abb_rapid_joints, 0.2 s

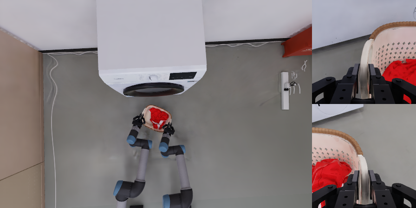R joints -176 -34 61 -158 -110 22, 923 -139 174, 64 -30 -71, -43 -90 0, 12. L joints -191 -19 38 -163 -99 6, 1026 135 171, 75 -32 -58, -39 -92 0, 11. Camera 1030 -2 1649, 7 -1 -100, -5 -100 0
T_ROB_R: MoveAbsJ [-176.1,-33.9,61.0,-158.0,-110.2,21.7], vmax, fine, tool0;
T_ROB_R: g_MoveTo 11.6;
T_ROB_L: MoveAbsJ [-191.4,-18.8,38.0,-163.4,-99.2,6.4], vmax, fine, tool0;
T_ROB_L: g_MoveTo 11.1;

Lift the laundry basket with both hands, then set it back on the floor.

T_ROB_R: MoveAbsJ [-176.0,-34.2,60.9,-157.7,-110.2,21.7], vmax, fine, tool0;
T_ROB_R: g_MoveTo 0.0;
T_ROB_L: MoveAbsJ [-191.5,-19.1,38.1,-163.2,-99.2,6.4], vmax, fine, tool0;
T_ROB_L: g_MoveTo 0.2;
